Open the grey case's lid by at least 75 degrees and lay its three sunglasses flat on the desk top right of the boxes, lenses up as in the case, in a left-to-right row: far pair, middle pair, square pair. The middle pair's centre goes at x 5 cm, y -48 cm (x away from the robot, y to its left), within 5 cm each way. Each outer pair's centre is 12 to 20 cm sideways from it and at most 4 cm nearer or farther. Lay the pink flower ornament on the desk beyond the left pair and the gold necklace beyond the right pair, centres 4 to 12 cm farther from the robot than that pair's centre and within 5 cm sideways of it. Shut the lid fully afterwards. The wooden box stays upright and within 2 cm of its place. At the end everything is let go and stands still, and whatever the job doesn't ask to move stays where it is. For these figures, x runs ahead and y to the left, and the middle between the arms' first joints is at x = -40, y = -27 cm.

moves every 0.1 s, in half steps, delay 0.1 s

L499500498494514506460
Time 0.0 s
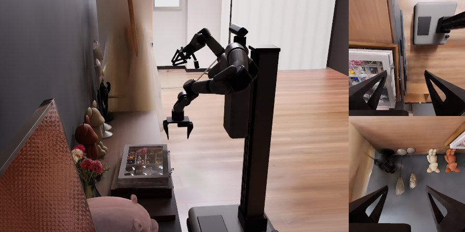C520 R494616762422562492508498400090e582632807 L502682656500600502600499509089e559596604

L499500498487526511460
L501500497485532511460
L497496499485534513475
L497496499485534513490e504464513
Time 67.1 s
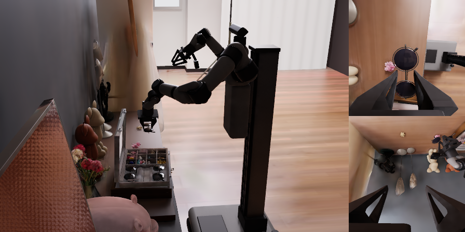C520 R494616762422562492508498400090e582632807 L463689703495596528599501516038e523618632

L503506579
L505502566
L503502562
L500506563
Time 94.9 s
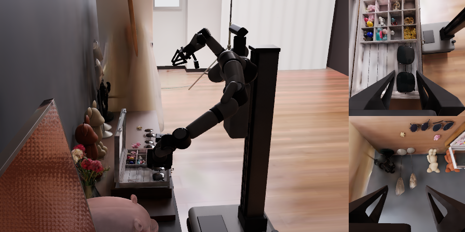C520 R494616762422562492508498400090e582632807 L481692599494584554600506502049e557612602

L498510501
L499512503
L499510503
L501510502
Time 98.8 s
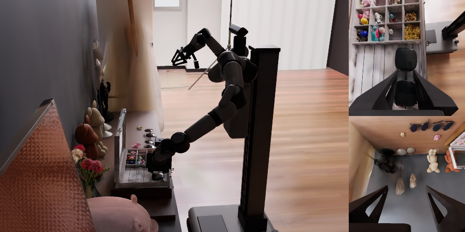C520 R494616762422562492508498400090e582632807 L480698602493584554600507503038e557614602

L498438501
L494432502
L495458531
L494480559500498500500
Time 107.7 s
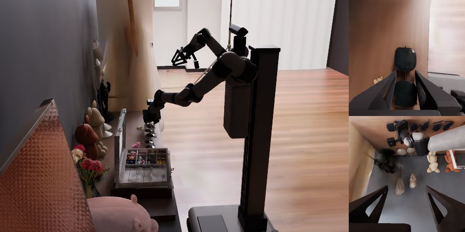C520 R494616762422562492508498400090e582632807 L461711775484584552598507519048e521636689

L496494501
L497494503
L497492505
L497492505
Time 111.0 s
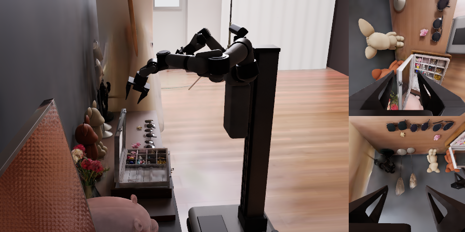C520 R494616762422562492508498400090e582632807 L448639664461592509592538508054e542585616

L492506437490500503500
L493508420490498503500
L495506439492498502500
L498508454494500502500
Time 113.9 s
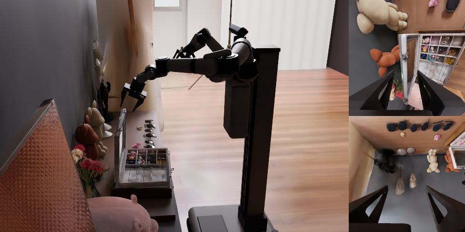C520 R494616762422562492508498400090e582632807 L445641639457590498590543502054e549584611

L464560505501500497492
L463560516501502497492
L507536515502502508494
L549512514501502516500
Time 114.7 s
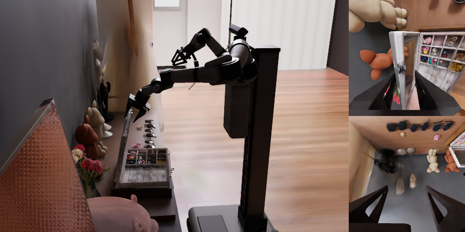C520 R494616762422562492508498400090e582632807 L449653640447585498585553502042e553587608

L554520497501498510500
L556520498499498517500
L551524500501498510500
L547530497501498508500
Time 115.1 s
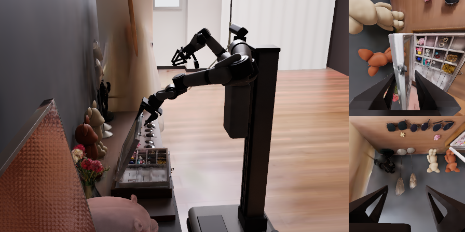C520 R494616762422562492508498400090e582632807 L461657641440580498580560502042e562586606

L547528497499498517500
L544526500500498513500
L543538496499498511500
L539536498497500518500
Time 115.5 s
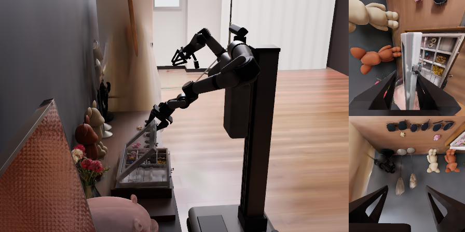C520 R494616762422562492508498400090e582632807 L470664641434575498575566502042e567587604

L535532499498498513500
L536544501501498510500
L530542503499500517500e494518500
L526536502500500513500e492514501
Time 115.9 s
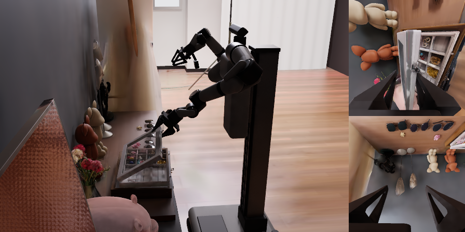C520 R494616762422562492508498400090e582632807 L477672640426567497567574502042e569590604

L524546503501500510500
L510538505500502519500
L513536508499502511500
L519538506
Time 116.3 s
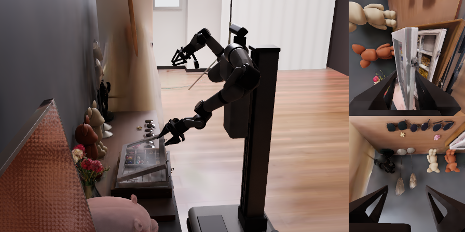C520 R494616762422562492508498400090e582632807 L483682640421561497561579502042e567595603

L510532505500500506500
L512530505500500506500
L516530505499500504500e506536494
L520510504e518522492
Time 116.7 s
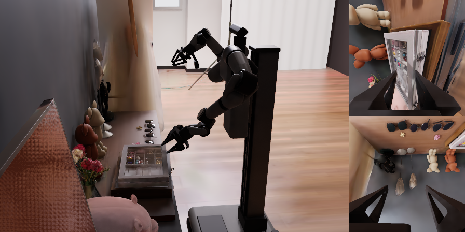C520 R494616762422562492508498400090e582632807 L486688641420559497559580501042e566600603

L537508503
L539480498501498485500
L530458496500498475500
L517432494499498471500
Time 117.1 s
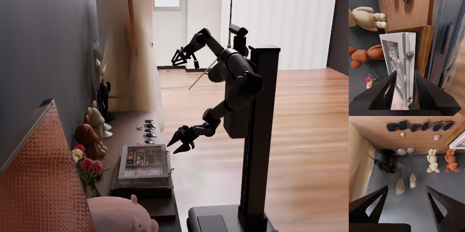C520 R494616762422562492508498400090e582632807 L493688642424564498564576502042e571599602

L517430494500500466500
L511456496501500479500
L498478494
hold
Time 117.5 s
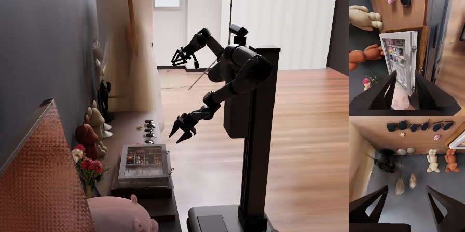C520 R494616762422562492508498400090e582632807 L496678641435576498576565501042e579586604

hold
hold
hold
hold
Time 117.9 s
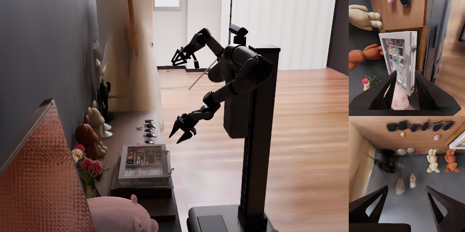C520 R494616762422562492508498400090e582632807 L496678641436577498577564502042e579586604

hold
hold
hold
hold
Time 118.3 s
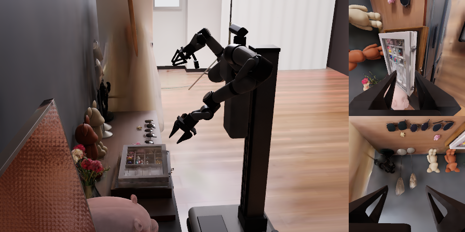C520 R494616762422562492508498400090e582632807 L496678641436577498577564502042e579586604

hold
hold
hold
hold
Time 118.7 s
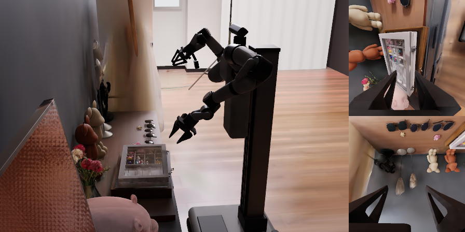C520 R494616762422562492508498400090e582632807 L496678641436577498577564502042e579586604

done
